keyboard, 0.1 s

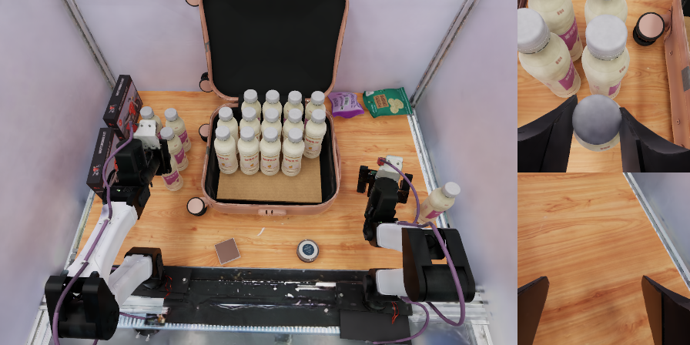R 373 869 495, 40 24 88, 91 -20 -36, 87. L -299 784 534, 4 40 91, 100 1 -4, 39. Camera 961, -1 86 51, 100 2 0

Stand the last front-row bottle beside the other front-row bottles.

R> a1 r14 s1 k1 x28 L> r1 z18
